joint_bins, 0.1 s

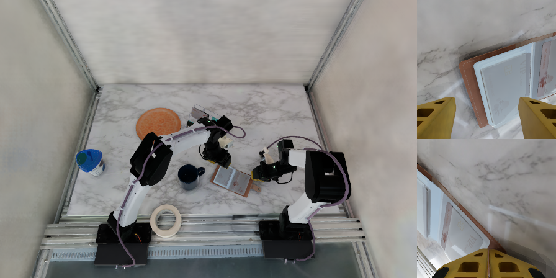R joints -2 94 35 -32 -41 -5, 220 -207 12, 3 65 -76, 1 -76 -65, 0. L joints -46 129 103 -59 17 -14, 268 -62 46, -17 -27 -95, -54 -78 32, 50. Camera -160 16 970, 51 -3 -86, -2 -100 2

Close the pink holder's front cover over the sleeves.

128 128 128 128 128 128 0 128 129 128 129 128 128 138
